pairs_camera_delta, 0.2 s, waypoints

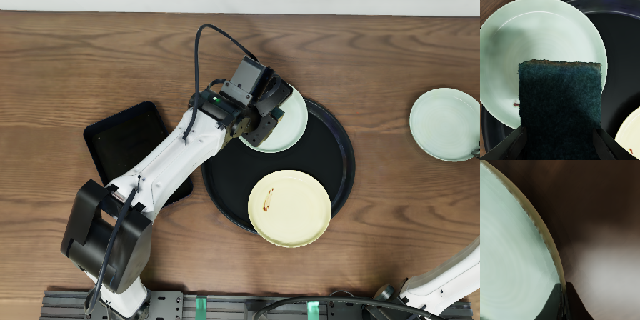R 550 -17 920, -19 1 98, 58 81 10, 3. L 43 -83 840, 34 -4 94, 70 67 -23, 40. Camera 915, -1 -32 -95

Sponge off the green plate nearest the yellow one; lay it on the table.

R: position x=-5 y=+11 z=+17 rotation rx=-0.5 ry=-2.0 rz=+2.0 grip=-3 | L: position x=+0 y=+0 z=+0 rotation rx=-0.4 ry=-0.2 rz=+0.1 grip=-40
